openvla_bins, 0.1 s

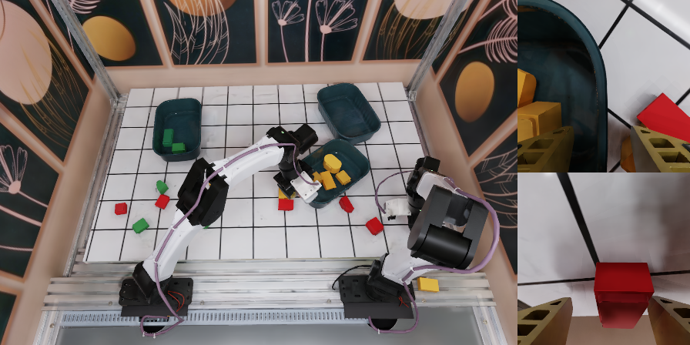R 491 145 978, 41 53 74, 17 -84 51, 57. L 126 51 1005, 33 57 75, -78 61 -12, 42. Camera 956, -2 -50 -87

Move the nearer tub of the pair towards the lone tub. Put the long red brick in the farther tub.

128 130 129 129 129 128 145 126 128 126 126 126 129 23
